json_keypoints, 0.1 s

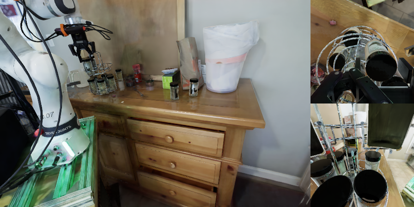R 116 397 224, 0 0 -100, -94 35 0, 61. Camera 208 -588 357, 25 85 -45, 94 -33 -10
{"arm": {"points": [115.8, 397.1, 343.6, 154.2, 383.4, 223.7, 78.4, 411.5, 223.4]}}

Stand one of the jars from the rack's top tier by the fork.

{"arm": {"points": [115.6, 397.1, 343.3, 152.3, 383.9, 223.4, 79.9, 410.8, 223.2]}}
